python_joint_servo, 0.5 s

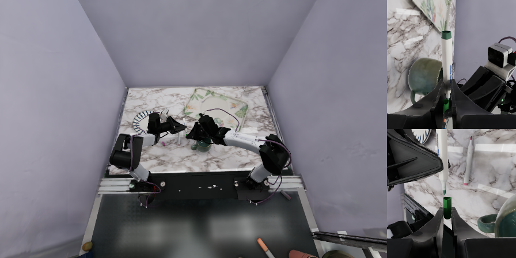R joints 49 92 57 -2 -5 55, 256 60 135, 45 67 -59, 12 -70 -70, 11. L joints -15 92 34 39 48 -70, 321 91 135, 45 -86 -24, 4 -25 97, 11. Camera -160 42 959, 49 -1 -87, -2 -100 0
right.servo_j([0.851, 1.602, 0.992, -0.027, -0.092, 0.968])
right.gripper.move(0.011)
left.servo_j([-0.260, 1.613, 0.587, 0.679, 0.842, -1.220])
left.gripper.move(0.011)

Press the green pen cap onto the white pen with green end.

right.servo_j([0.851, 1.603, 1.000, -0.031, -0.092, 0.967])
right.gripper.move(0.000)
left.servo_j([-0.261, 1.614, 0.587, 0.652, 0.839, -1.214])
left.gripper.move(0.000)
